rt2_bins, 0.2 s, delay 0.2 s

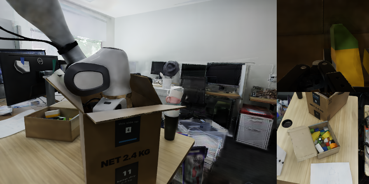R 468 -305 74, 8 -7 -99, 87 -49 10, 43. Camera 136 -593 382, 80 57 -20, 59 -81 5

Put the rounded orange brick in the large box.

0 121 139 156 135 132 109 129
